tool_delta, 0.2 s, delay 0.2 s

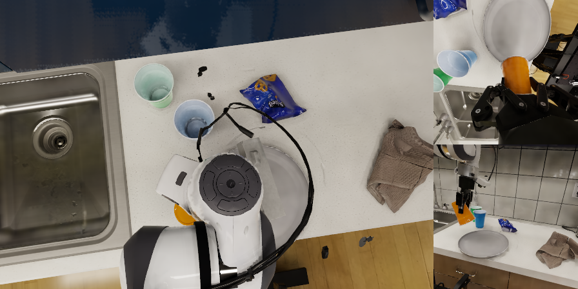R -22 739 11, -11 99 -5, 31 -1 -95, 69. Camera 907, 0 98 18, 100 0 0

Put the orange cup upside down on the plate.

R553529494512456534499
